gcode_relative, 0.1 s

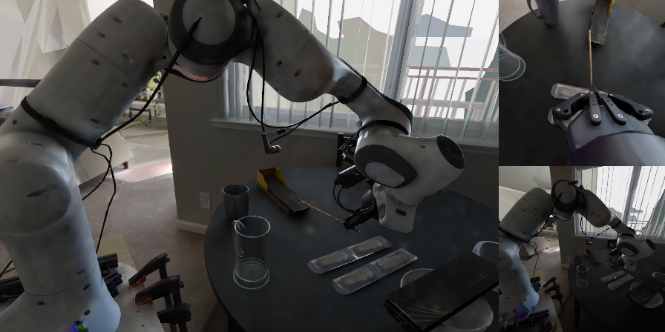R 648 -109 109, 9 58 -81, 99 1 11, 4. Camera 52 -504 562, 51 76 -39, 83 -56 1

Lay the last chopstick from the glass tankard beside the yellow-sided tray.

G91 G1 X2.2 Y0.4 Z-5.5 A0.1 B1.5 C-2.0 S0.2
